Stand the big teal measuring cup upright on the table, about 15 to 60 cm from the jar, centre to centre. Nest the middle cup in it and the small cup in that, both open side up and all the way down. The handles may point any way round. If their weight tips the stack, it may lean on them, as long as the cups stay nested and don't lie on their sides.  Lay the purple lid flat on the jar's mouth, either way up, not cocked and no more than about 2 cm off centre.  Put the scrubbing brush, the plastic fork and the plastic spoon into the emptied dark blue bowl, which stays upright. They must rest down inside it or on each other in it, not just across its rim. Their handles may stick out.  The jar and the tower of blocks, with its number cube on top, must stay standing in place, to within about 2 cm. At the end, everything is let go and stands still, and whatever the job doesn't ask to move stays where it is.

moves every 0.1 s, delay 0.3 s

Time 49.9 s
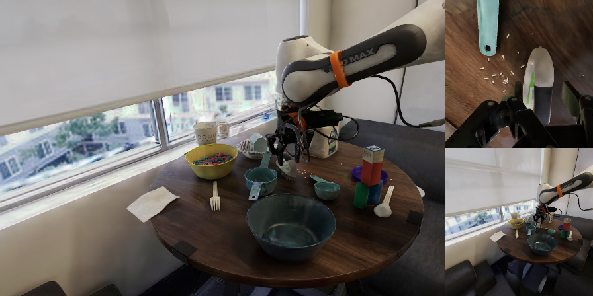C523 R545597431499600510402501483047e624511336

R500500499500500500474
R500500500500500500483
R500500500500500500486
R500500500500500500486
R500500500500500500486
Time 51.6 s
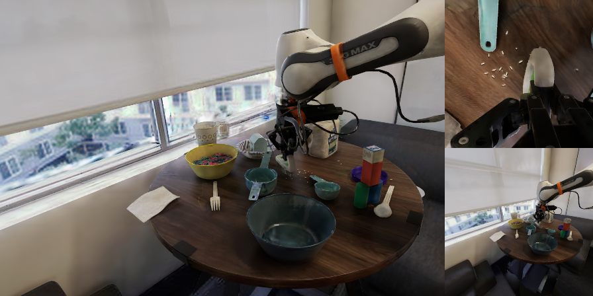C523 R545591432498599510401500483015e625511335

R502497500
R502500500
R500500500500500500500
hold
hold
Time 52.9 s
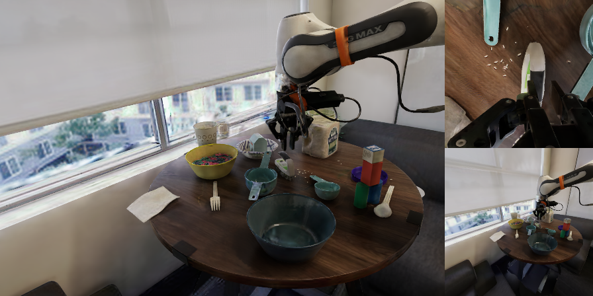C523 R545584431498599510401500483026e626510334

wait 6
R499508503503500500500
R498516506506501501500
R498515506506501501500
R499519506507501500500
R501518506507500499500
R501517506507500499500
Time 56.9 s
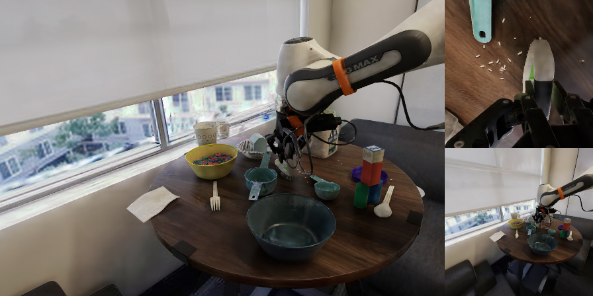C523 R544596435497598520401500484021e625510334

R500500499500500500485
R500500499500500500485
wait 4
R500494499
R500487499
R500475499
R501463500
R502461500
R503463499
R503475500
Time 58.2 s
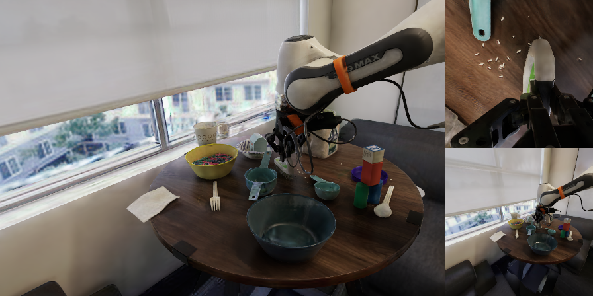C523 R543594435496598521401500484015e625509333

R502486500
R501493500
R501496501
R501496501
R500496502
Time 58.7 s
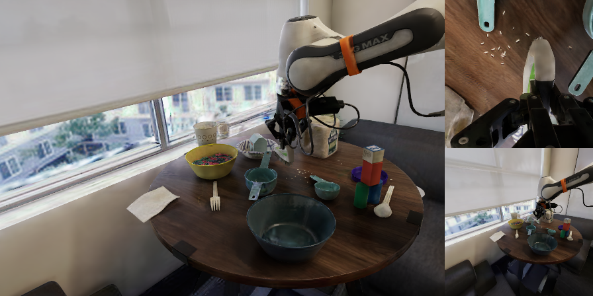C523 R543585435495598521401499485015e627508332

R499498503
R499500503
R499502503
R499502502
R500501502
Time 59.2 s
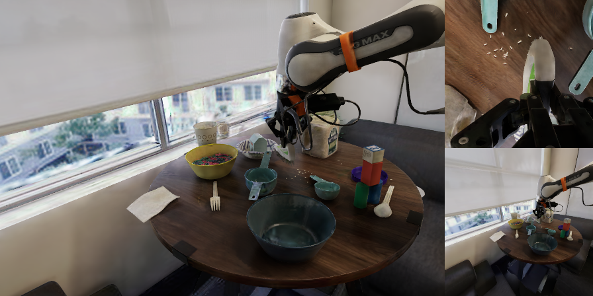C523 R544583434497598520401500485015e627508332

hold
hold
hold
hold
hold
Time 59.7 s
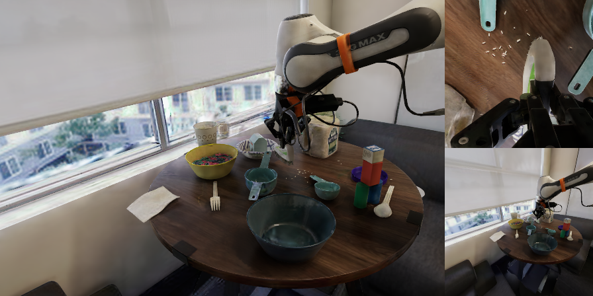C523 R543584435497598520401500484015e626509333

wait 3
R500492498
R500485498
R499471494
R499460489
R497465475500499500490
R494474461500498500490
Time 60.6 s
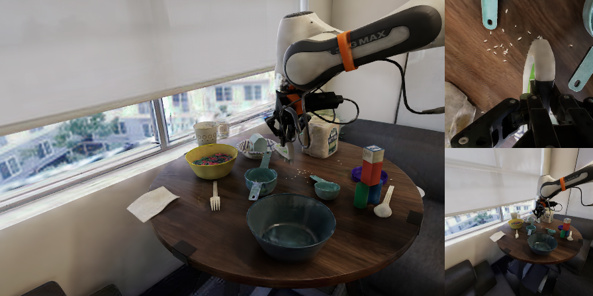C523 R544582435497598520401501484015e626508332

R493487451
R493497445500499500490
R496502443
R500503455
R501502456501500501490
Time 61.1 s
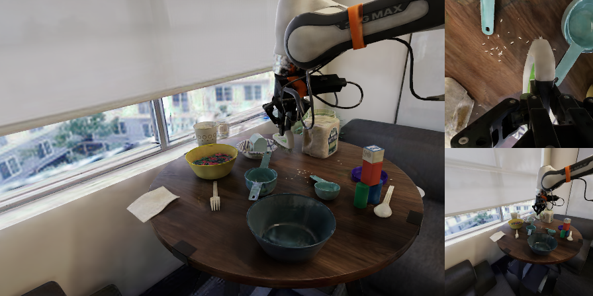C523 R541571427497598520402500482015e628505329

R501502455
R499502451
R499502459502501502490
R498501457502500503490
R498502456502500503490
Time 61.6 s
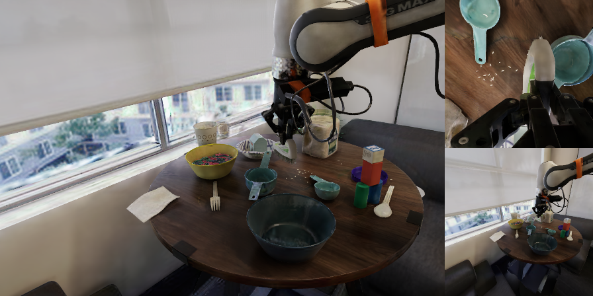C523 R539571411498598518402502479015e632501322

R497502451502500503490
R498502460502501503490
R498502458502501503490
R498503457502501503490
R497504453502501502490
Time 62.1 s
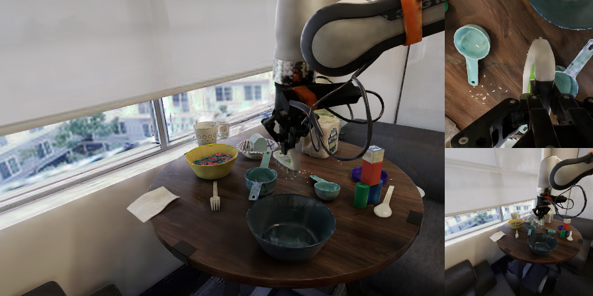C523 R536571395497598518403502477015e637497315

R498503461502501502490
R497506460502500503490
R498508458502500503490
R497511454502500503490
R498509462502501503490
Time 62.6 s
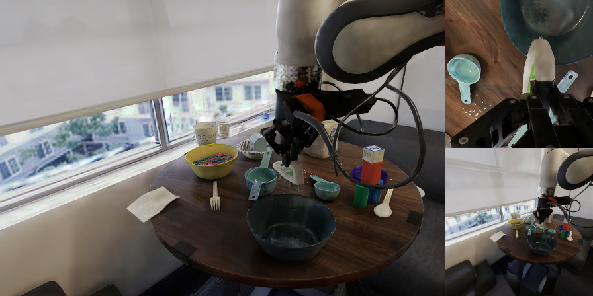C523 R534571380497598518403502476015e641495311

R499515466502501503490
R499522470502501503490
R500532477501502503490
R501537481501502503490
R501536486501502503490
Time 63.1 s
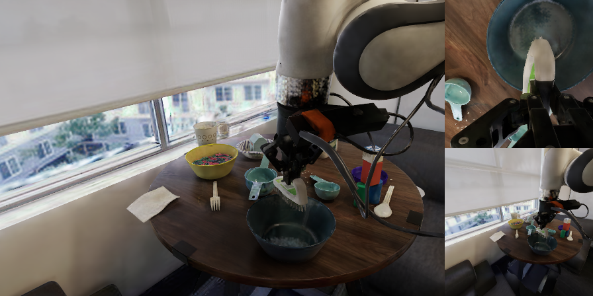C523 R531574367497598518403502474015e643494307

R501527491502502503490
R500523494502502503490
R498520495501501503490
R498519496501501503490
R497518496
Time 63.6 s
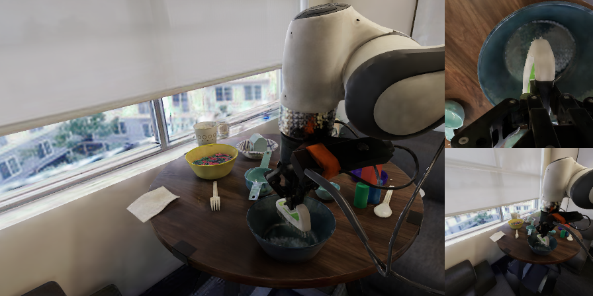C523 R532585362497598519403502474015e643494306

R497516497501502502490
R497515497501502502490
R497514497501502502490
R497512497501502503490
R497511497501502503490
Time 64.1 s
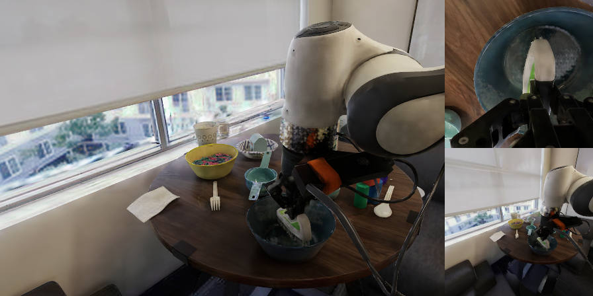C523 R532590361497598519403502474015e643494307

R497510497501502503490
R498509498501502503490
R498507498501502503490
R498506498501502502490
R498505498501502502490
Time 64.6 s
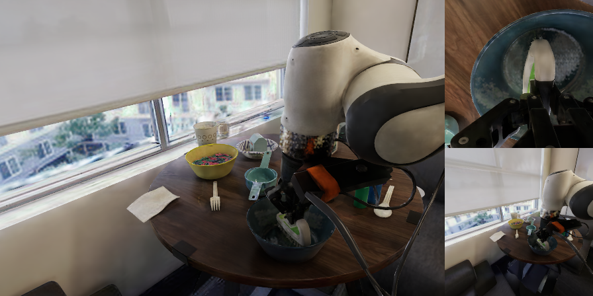C523 R532593361496598519403501474015e642495307

R498505498501502502490
R498504498
R499503498
R499501498
hold
